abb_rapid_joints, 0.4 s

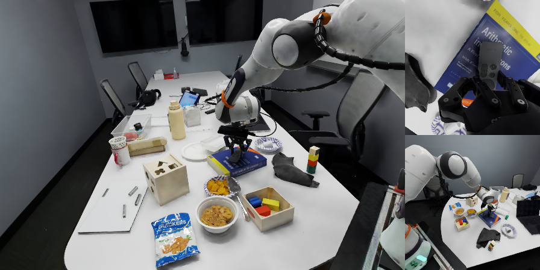R joints -3 52 -16 -93 24 144 42, 651 -202 67, 4 2 -100, 96 26 4, 45. Camera 91 546 618, 66 -62 -42, -71 -70 -9
MoveAbsJ [-3.1,52.3,-15.9,-93.1,23.8,144.4,41.5], vmax, fine, tool0;
g_MoveTo 44.7;

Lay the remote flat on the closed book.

MoveAbsJ [-2.2,56.1,-17.4,-87.7,22.2,140.7,44.6], vmax, fine, tool0;
g_MoveTo 4.0;
